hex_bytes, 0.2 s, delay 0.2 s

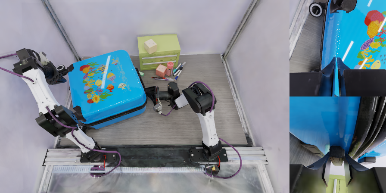R -31 871 532, -100 7 1, -7 -100 2, 25. L -461 673 499, 1 83 56, 82 -33 47, 0. Camera 951, -3 87 50, 100 4 0

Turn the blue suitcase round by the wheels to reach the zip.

93E7F48247FB887809FFF800800800800800800FFF
